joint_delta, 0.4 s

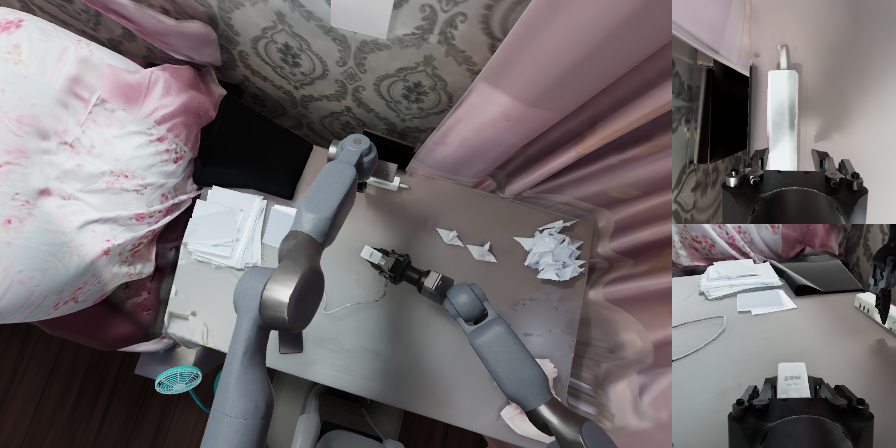R joints -15 55 -46 77 40 -4 -29, 506 59 19, 22 83 -52, 97 -25 1, 37. L joints -28 -87 121 -26 -67 6 52, 724 138 38, 20 -10 -98, -98 0 -20, 54. Camera 398 140 1021, 17 5 -99, 27 -96 0

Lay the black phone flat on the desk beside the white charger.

R500500500500500500500463 L361598457249501616420510
